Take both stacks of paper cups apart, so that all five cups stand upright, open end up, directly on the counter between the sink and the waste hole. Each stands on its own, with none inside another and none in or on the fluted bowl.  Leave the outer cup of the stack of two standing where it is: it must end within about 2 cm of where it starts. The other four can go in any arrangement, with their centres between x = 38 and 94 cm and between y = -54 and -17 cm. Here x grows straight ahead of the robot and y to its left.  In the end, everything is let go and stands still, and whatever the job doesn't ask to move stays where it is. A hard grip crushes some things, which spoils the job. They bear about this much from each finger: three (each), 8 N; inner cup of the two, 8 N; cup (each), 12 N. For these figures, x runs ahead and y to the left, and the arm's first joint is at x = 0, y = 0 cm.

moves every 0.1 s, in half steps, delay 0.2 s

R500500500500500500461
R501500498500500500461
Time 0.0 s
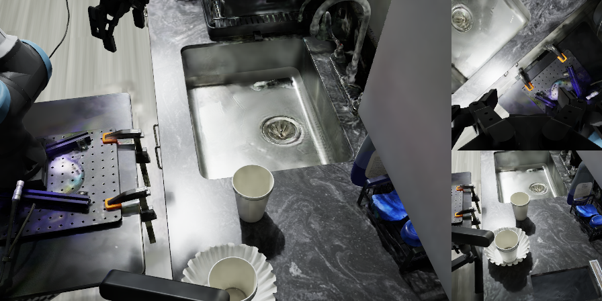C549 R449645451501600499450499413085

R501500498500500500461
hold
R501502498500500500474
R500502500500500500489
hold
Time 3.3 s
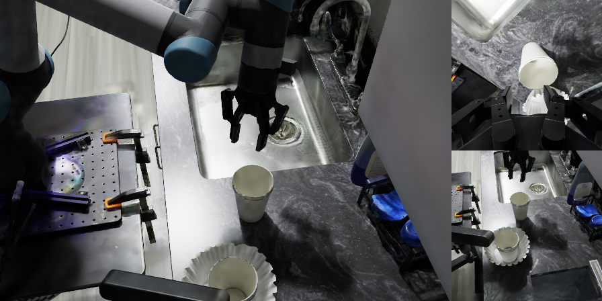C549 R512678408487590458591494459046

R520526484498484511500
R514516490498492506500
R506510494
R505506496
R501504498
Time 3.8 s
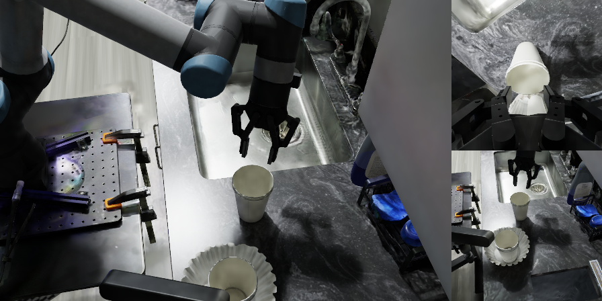C549 R516682405486589456595499468046

R501504498
hold
hold
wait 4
R500500500500500500512
R500500500500500500512
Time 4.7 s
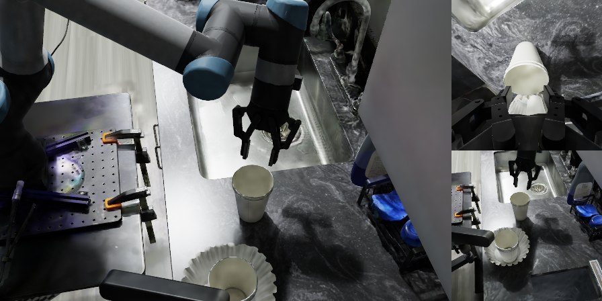C549 R516682405485588456595500469046

R500500500500500500512
R500500500500500500512
hold
hold
hold
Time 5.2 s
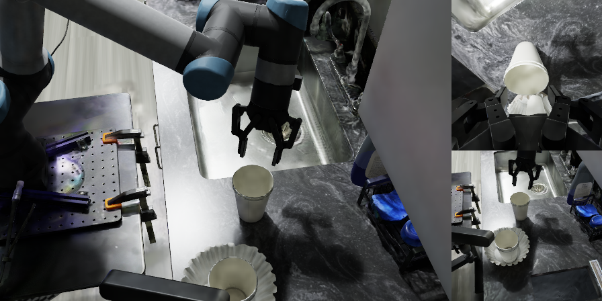C549 R516682405485588456595500469058

R496522485
R485562461
R479582448
R479574455
R483556467
R488534482
R493520493
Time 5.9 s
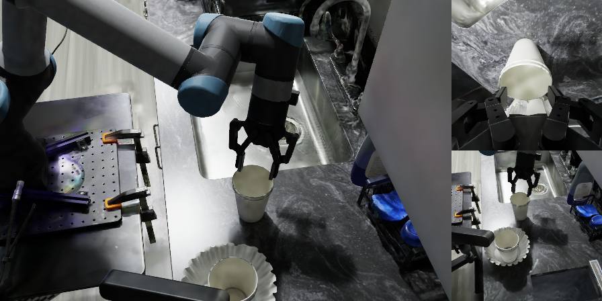C549 R515689400486588455595500469058

R495512497
R496508499
R497506501
hold
hold
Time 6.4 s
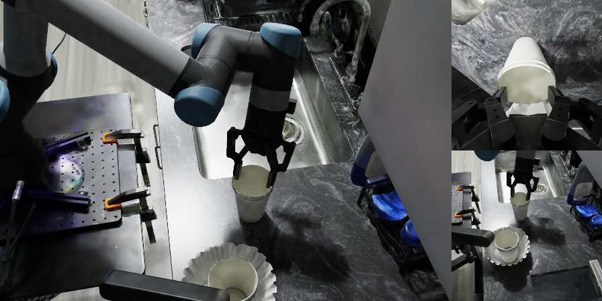C549 R514693398486588455595500469058

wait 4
R500500500
R500500500500500500510
R500500500500500500510
R500500500500500500510
R500500500500500500510
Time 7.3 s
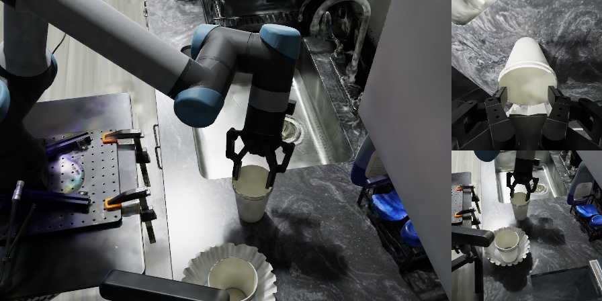C549 R514693398485588456595500469058

hold
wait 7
R500486500
R502472501
R503440502
R506410502
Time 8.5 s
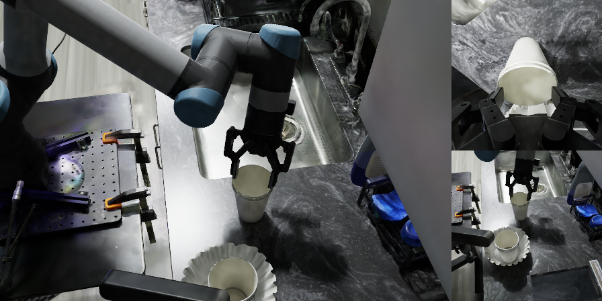C549 R513693398485588456595500469068

R508380503
R509360504
R512348508
R512342511
R534354528
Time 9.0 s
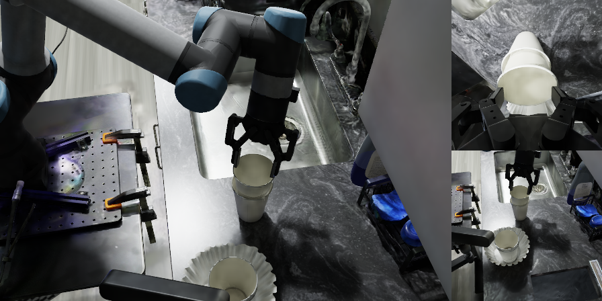C549 R514680399484588456595502469068

R555368544
R567386554
R574402561
R566426553
R554444545
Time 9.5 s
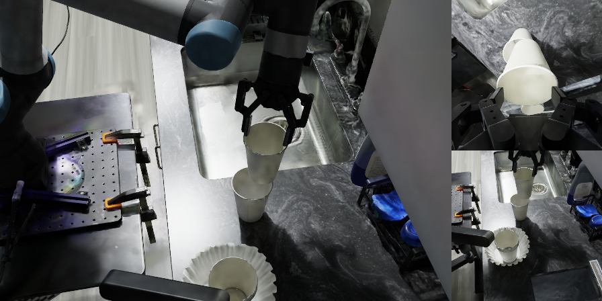C549 R521661403485588456595501469068

R537464532
R524478521
R514486512
R507492507
R504496505
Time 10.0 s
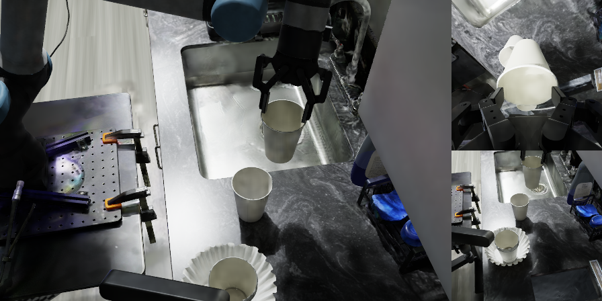C549 R527655409485588455595500469068

R502496504
R502498504
hold
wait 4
R517550507
R547658524
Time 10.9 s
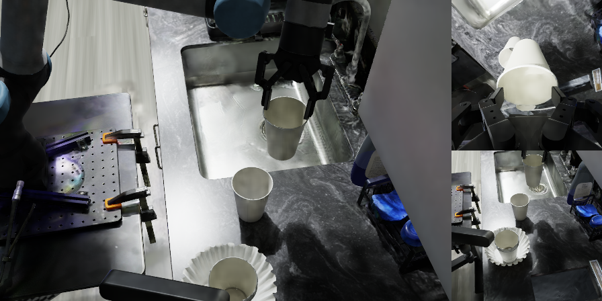C549 R528654409485588456595500469068

R564764545
R554744541
R542740542
R522666532
R511608519
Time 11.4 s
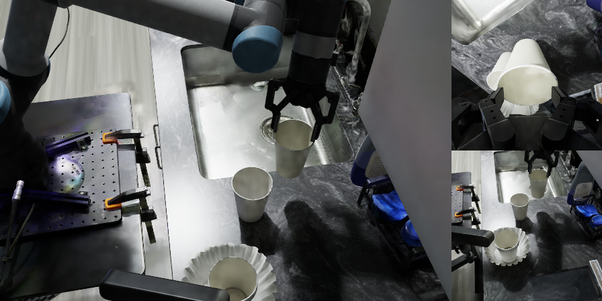C549 R535680414486588455595500469068

R502562511
R498532506
R498518503
R497510501
R497506501
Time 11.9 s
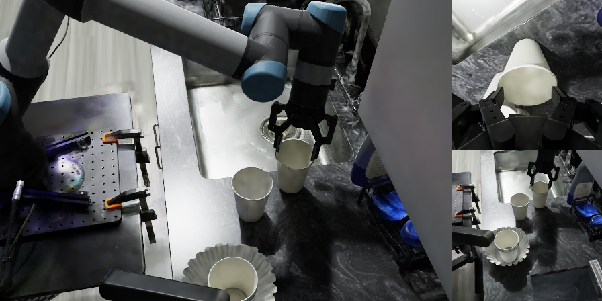C549 R537693416486588455595500469068

R497504501
hold
hold
hold
hold
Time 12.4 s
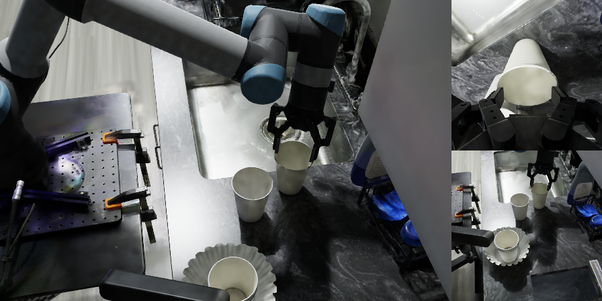C549 R536694416485588456595500469068

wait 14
R501498498500500500484
R501498498500500500484
R501498498500500500484
hold
hold
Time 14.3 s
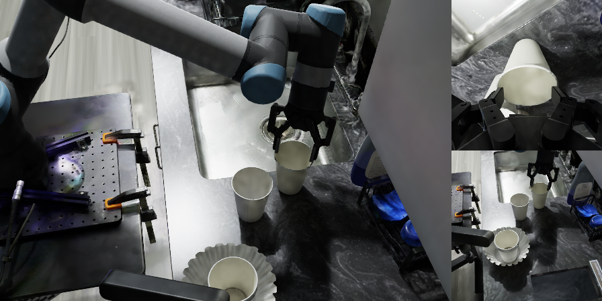C549 R536694416485588456595500469056

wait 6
R501490503
R501480503
R498464496
R495450489
R492450483500500500506
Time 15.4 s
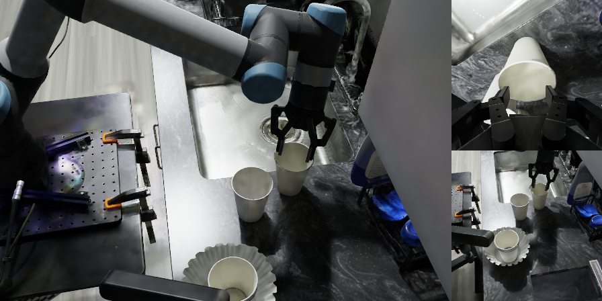C549 R536693416485588456595500469052

R492452480499500497506
R492464483499500497506
R495474489499500497506
R497482493
R497488498
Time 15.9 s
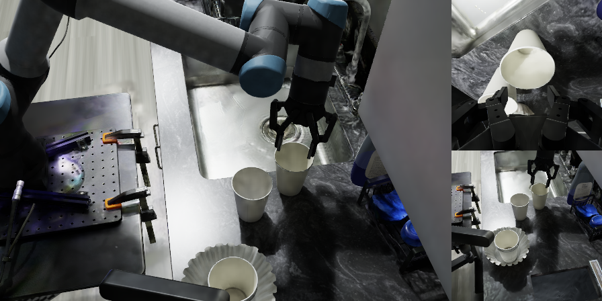C549 R536687414485588456595500469058

R497492498
R497492498
R497494501
R497496501
hold
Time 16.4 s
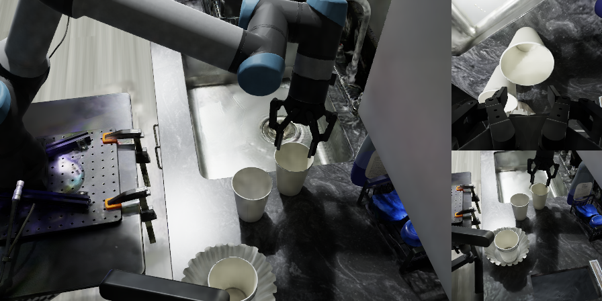C549 R535686413485588456595500469058

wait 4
R499500480
R485498428
R464494351503500499500
R434490274
R440490302
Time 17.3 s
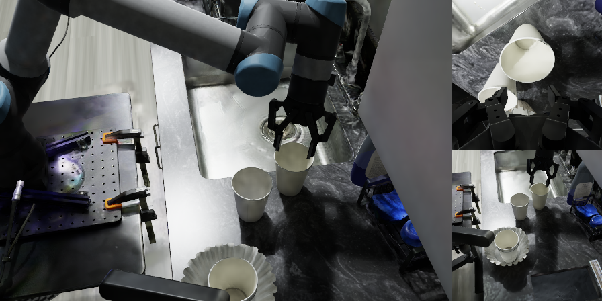C549 R535686411486588456595500469058

R411488261
R383486242
R400488292
R381488285
R379488307499500502500
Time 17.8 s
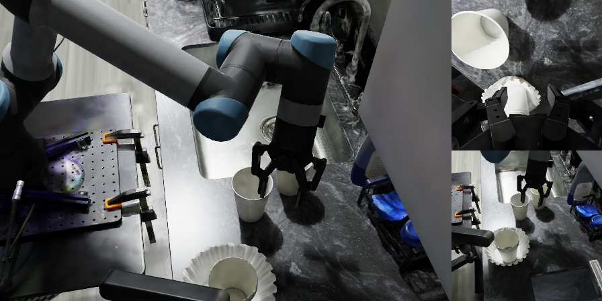C549 R522684374486589456595500469058

R393490340
R419492386
R448496430
R472498462
R486500481
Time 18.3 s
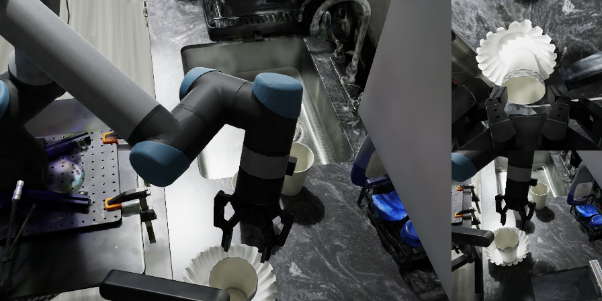C549 R508683351485589456595500469058

R494500491
R498500496
hold
hold
hold
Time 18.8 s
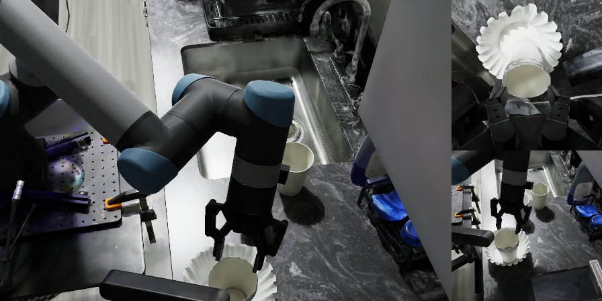C549 R505682347485589456595500469058

hold
R497516491
R487546470
R482562459
R484560463
R487550472
R493536486
R496526492
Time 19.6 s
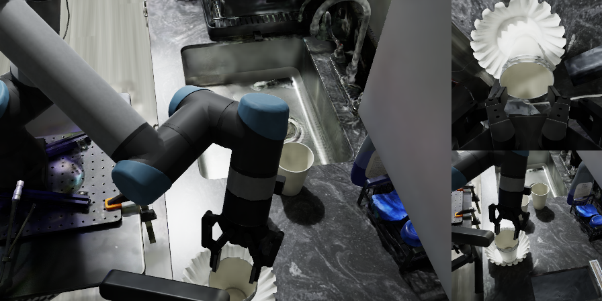C549 R504687343486588455595499469058

R498518496
R500512500
R501504503
R502500504
R502496504
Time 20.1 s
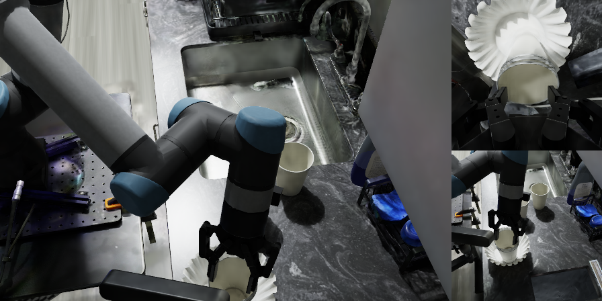C549 R503691342485589456595500469058

R502494504
R502494504
R502494501
R503492499
R501492498
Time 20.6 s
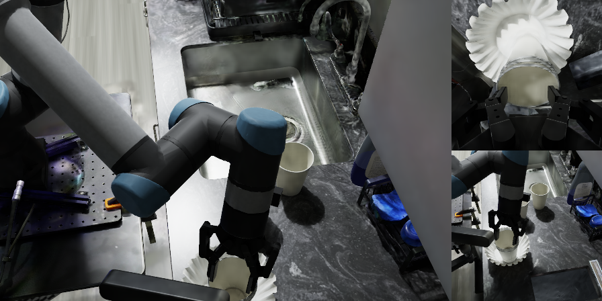C549 R503691342485589456595501469058

R501492498
R501494498
R501494498
R501494498
R500496500
R500496500
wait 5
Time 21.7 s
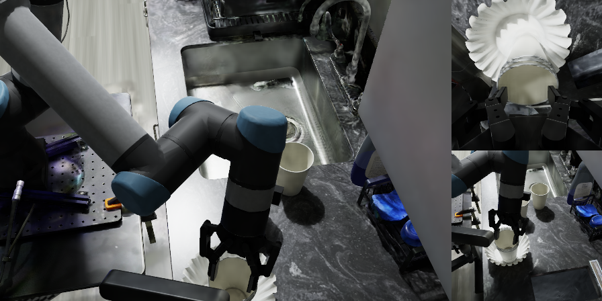C549 R503690342485589456595500469058

R500502500500500500511
R500502500500500500511
R500502500500500500511
R499502502500500500511
hold
hold
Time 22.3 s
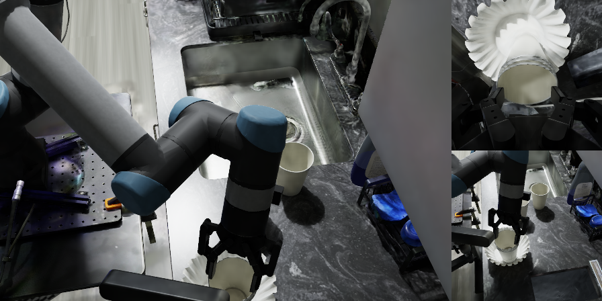C549 R503690342486589456595500469069

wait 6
R500486500
R499470502
R498438503
R498406503
R499378504
R499356504
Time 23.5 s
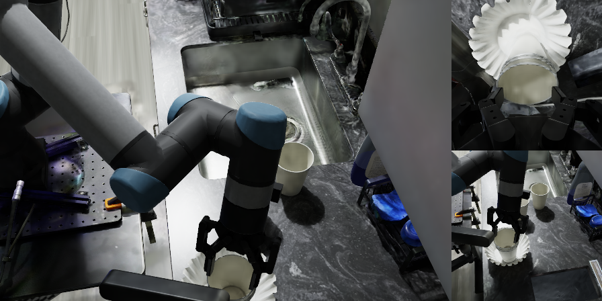C549 R503688343485589456595501469069

R496350514
R491348525
R478360551
R465374575
R456386596
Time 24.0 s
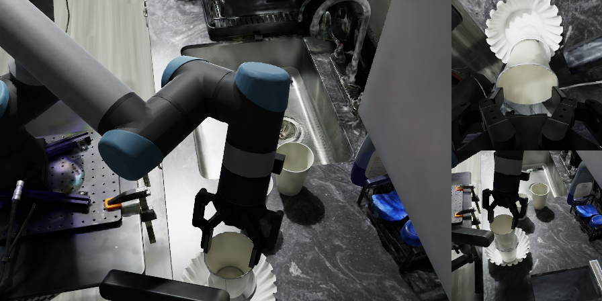C549 R501667345485589456595501469069

R450394608
R448406607
R450414604
R458430585
R466446569
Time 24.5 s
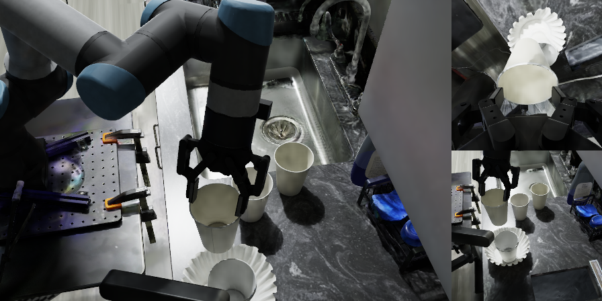C549 R495652358485589456595500469069

R477464545
R485478526
R491486513
R496492507
R498494503
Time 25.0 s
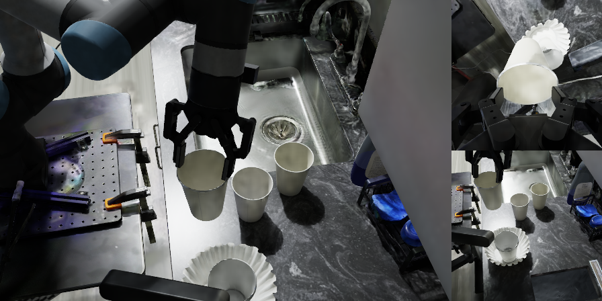C549 R491645368485589456595500469069

hold
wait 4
R502522504
R504584519
R498664542
R485742569
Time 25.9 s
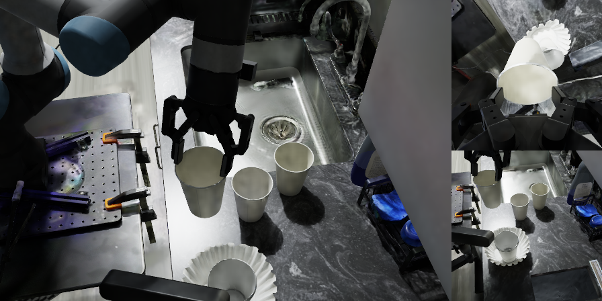C549 R490645369485589456595500469069

R484714561
R462740578
R448730583
R445700576
R454648558
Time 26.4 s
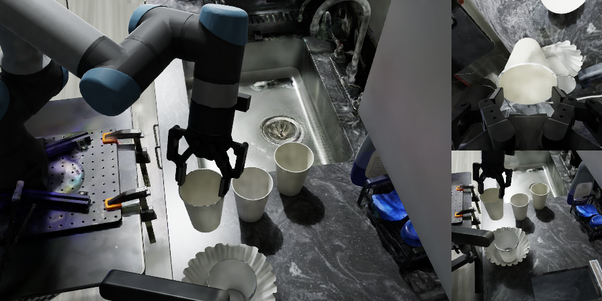C549 R489672377486588455595499469069

R467596538
R480558520
R489534509
R495520504
R500510500
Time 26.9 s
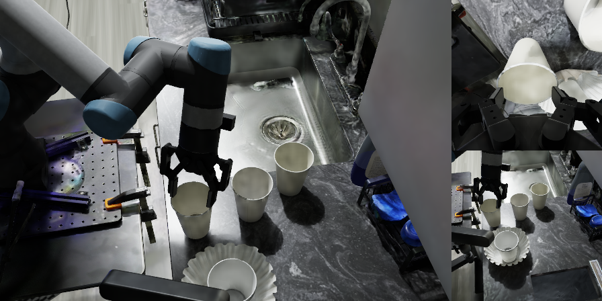C549 R483692385486588455595499469069

hold
R502494497
R503492495
R505490496
R505490496
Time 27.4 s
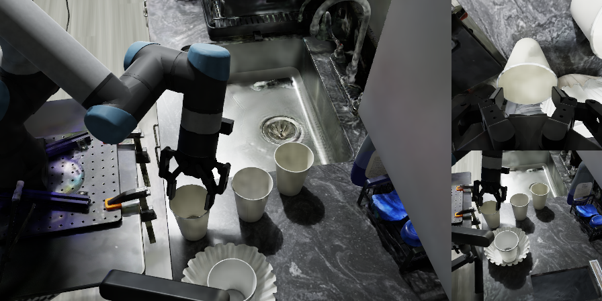C549 R482695386485589456595500469069

R502492497
R501494498
hold
hold
hold
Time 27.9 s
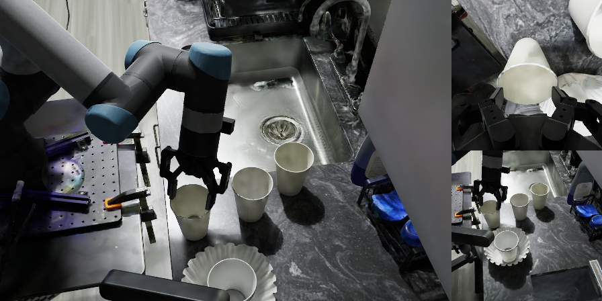C549 R482694385485589456595500469069

R500498500498500499483
R500498500498500499483
R500498500498500499483
hold
R499500502500500500495
hold
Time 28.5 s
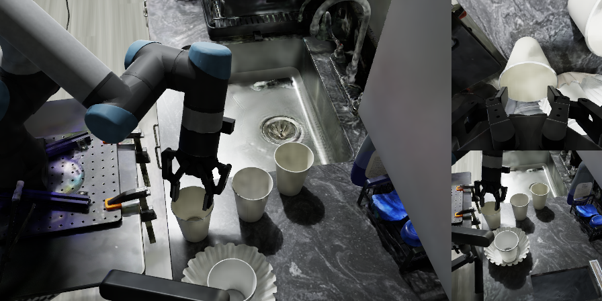C549 R482693385486588455595500469052

hold
R500500500
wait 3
R502490501
R502480501
R506462494
R513450487
R515450481498500499506
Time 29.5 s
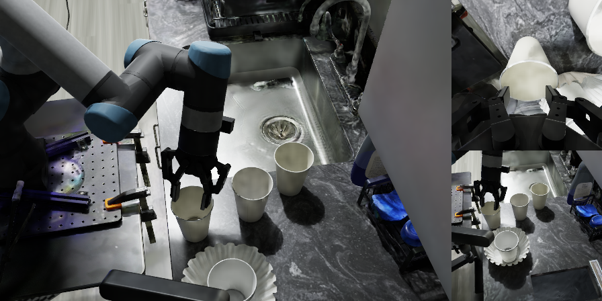C549 R482692385485588456595500469052

R517456478498500499506
R512468482498500499506
R509480487498500499506
R507486490
R504492493
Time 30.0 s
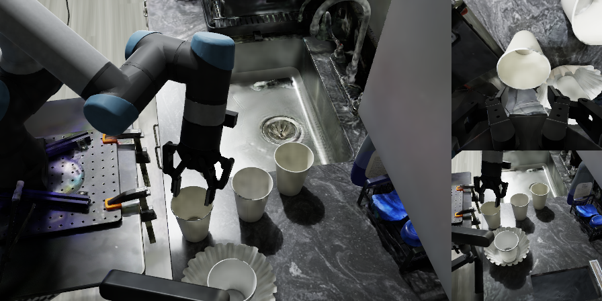C549 R484687383485588455595500469058

R503494495
R502494494
R501496496
R501496496
hold
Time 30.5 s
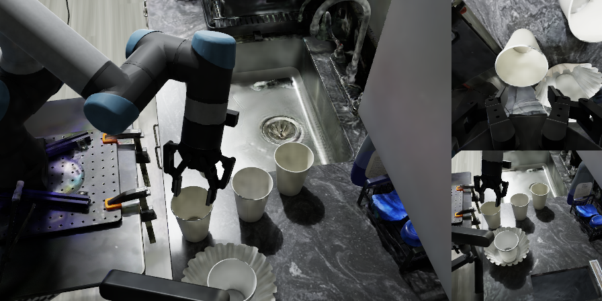C549 R484686383485588455595500469058

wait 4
R515498481
R551494433
R592490369
R623494308
R628502278
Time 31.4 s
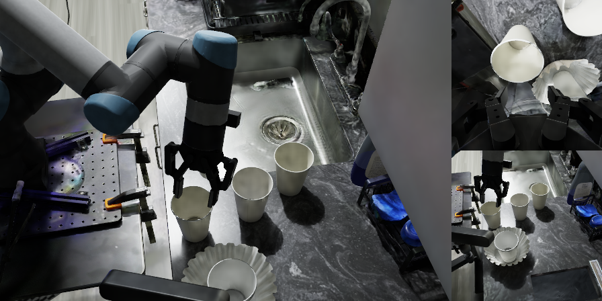C549 R488684378486588454595499469058

R598508320
R574514352
R544516404
R526518443
R513518470
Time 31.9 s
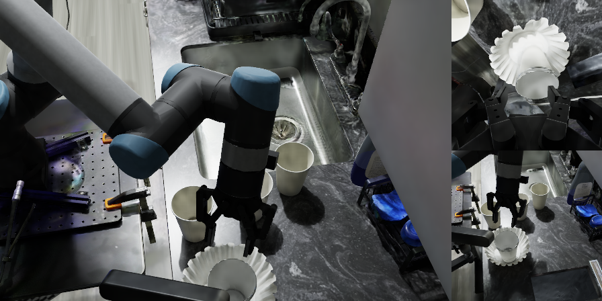C549 R503682351486588454595498469058

R506518487
R503518495
R503516499
R503516499
R502512501
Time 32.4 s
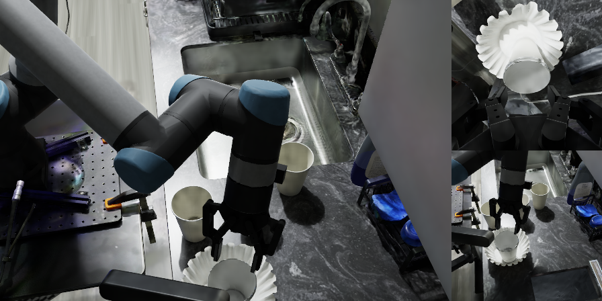C549 R505683347486588454595499469058

R500508500
hold
hold
hold
R499496502
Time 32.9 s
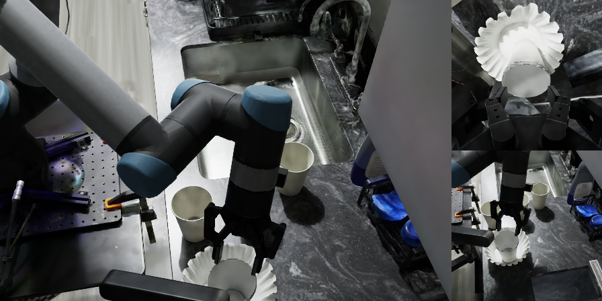C549 R505685347485588455595500469058

R499496502
R499496502
R499496502
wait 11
R498518489
R488548471
R483564460
R485560464
R489550473
R494536484
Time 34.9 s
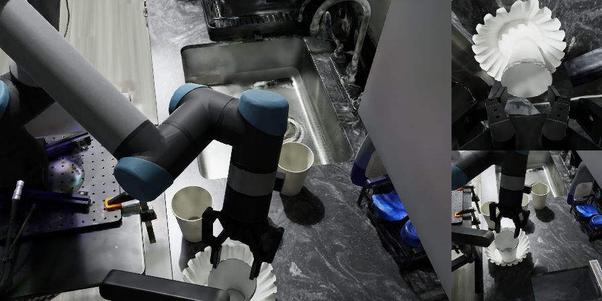C549 R504688345486588454595499469058

R497526491
R497522493
R498518496
R498516496
R499512497
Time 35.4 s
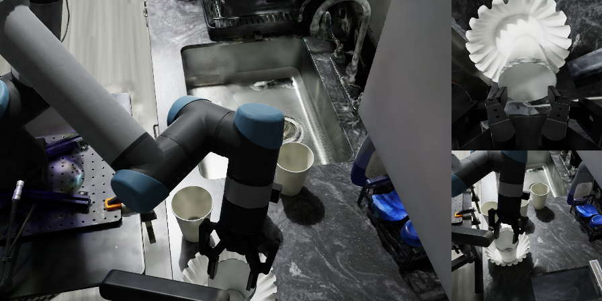C549 R503691343486588454595499469058

R500508500
hold
hold
hold
R500496500
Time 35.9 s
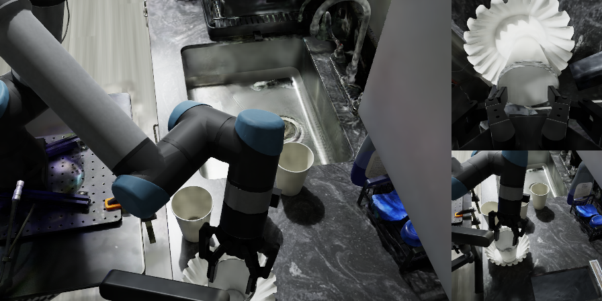C549 R503693343485588455595500469058

R500496500
R500496500
R500496500
R500496500
R500496500
R500496500
R500496500
R500496500
R500496500
R500496500
R500496500
R500496500
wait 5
R500500500502500501511
R502500501502500501511
R502500501502500501511
R503500499500500500511
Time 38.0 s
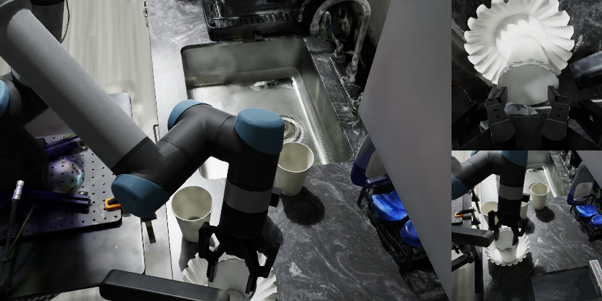C549 R502692343485588455595500469058

hold
hold
hold
hold
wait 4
R499488502
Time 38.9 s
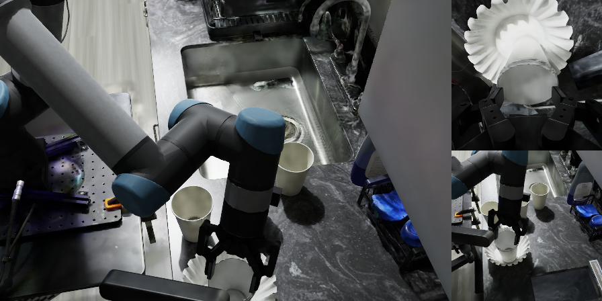C549 R503692343486588455595500469069

R499474502
R501440503
R502408504
R504376505
R504354505
R510346514
R516346523
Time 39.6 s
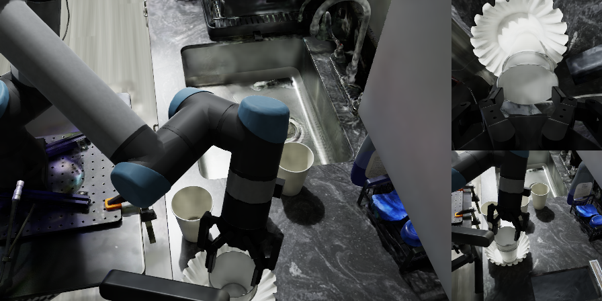C549 R504682343485588456595501469069

R531364540
R544382553
R544408553
R540428548
R527450535
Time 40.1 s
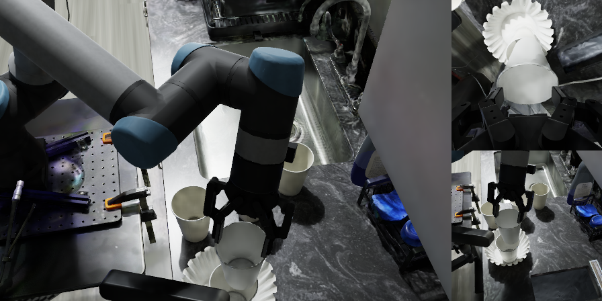C549 R508663348485588456595501469069

R516470523
R508484513
R503492507
R501496503
hold
